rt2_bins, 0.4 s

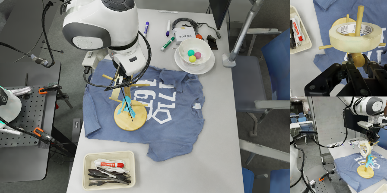R 568 -29 339, 0 0 -100, 32 95 0, 23. Camera 597 -419 997, 4 44 -90, 100 -7 1

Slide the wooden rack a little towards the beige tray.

0 128 128 128 128 128 128 254
